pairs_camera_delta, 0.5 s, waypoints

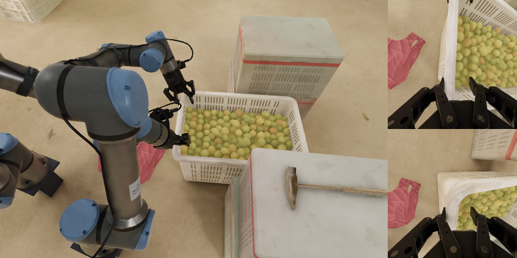R -35 -115 1048, 37 75 54, 92 -22 -32, 56. L -52 64 915, 37 25 89, 92 -22 -32, 56. Camera 1073, 0 -57 -82

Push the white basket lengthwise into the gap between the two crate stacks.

R: position x=+0 y=+0 z=+0 rotation rx=+0.1 ry=+0.0 rz=+0.1 grip=+1 | L: position x=-6 y=+0 z=-1 rotation rx=+0.1 ry=+0.2 rz=-0.2 grip=-1
